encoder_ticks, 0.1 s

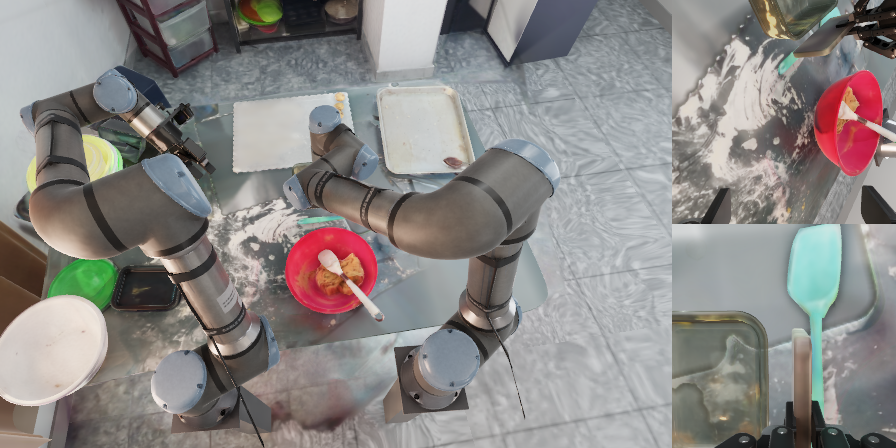R joints -53 -106 -107 -57 90 125, 518 -58 106, 0 -1 -100, -100 -3 0, 13. L joints -65 -114 -79 -118 68 66, 523 266 230, -39 -59 -71, -39 -59 71, 87. Camera -167 -36 1096, 51 -3 -86, -8 -100 -1
1450,840,833,1400,3070,3469,13,1310,755,1148,710,2824,2798,87

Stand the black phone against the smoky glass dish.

1448,838,830,1403,3071,3470,0,1310,755,1148,710,2824,2798,88
